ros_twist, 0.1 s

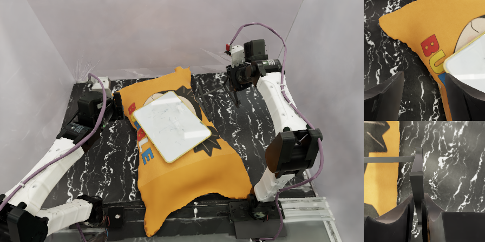R 421 -247 261, 63 25 -73, 40 -91 3, 10. L 352 219 253, 92 -4 -40, -3 -100 3, 51. Camera -166 -36 882, 57 0 -82, -4 -100 -3

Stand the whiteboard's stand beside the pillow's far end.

right_twist: {linear: {x: -0.021, y: 0.109, z: 0.035}, angular: {x: 0.12, y: -0.11, z: -0.15}}
right_gripper: {position: 0.000}
left_twist: {linear: {x: -0.009, y: -0.071, z: 0.033}, angular: {x: 0.03, y: 0.04, z: -0.01}}
left_gripper: {position: 0.051}
